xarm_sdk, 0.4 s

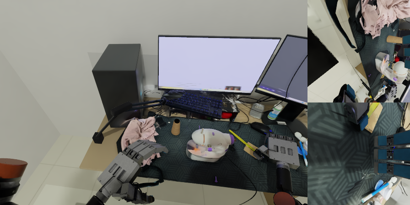R 540 -580 18, 13 -22 -97, -48 84 -26, 30, tips -98 -66 136, -97 -108 134, -71 -124 130, -45 -140 127. L 344 23 155, 0 -42 -91, 99 -10 5, 145, tips -105 36 147, -158 206 126, -127 222 126, -95 235 127. Base. Camera 128 1 743, 75 1 -66, 0 -100 -1
right.set_servo_cartesian([540.0, -580.1, 18.4, -165.0, 0.2, -150.0])
right.set_gripper_position(182)
right.move_thumb(-98.3, -65.9, 135.6)
right.move_index(-97.3, -108.3, 134.0)
right.move_middle(-70.8, -123.6, 129.6)
right.move_ring(-45.4, -140.1, 126.7)
left.set_servo_cartesian([343.9, 23.2, 154.7, 176.8, 24.9, 82.7])
left.set_gripper_position(849)
left.move_thumb(-104.5, 35.9, 147.0)
left.move_index(-157.6, 205.6, 126.2)
left.move_middle(-126.9, 221.6, 126.2)
left.move_ring(-94.7, 234.7, 126.7)
base.move(0.0, 0.0, 0.0)

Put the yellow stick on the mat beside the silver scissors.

right.set_servo_cartesian([530.7, -581.9, 17.6, -165.1, 0.2, -150.0])
right.set_gripper_position(204)
right.move_thumb(-101.4, -67.0, 134.9)
right.move_index(-97.1, -108.1, 133.8)
right.move_middle(-70.7, -123.3, 129.5)
right.move_ring(-45.2, -139.9, 126.6)
left.set_servo_cartesian([344.0, 23.4, 154.7, 176.8, 24.8, 82.7])
left.set_gripper_position(847)
left.move_thumb(-104.4, 35.7, 147.1)
left.move_ring(-94.6, 234.5, 126.8)
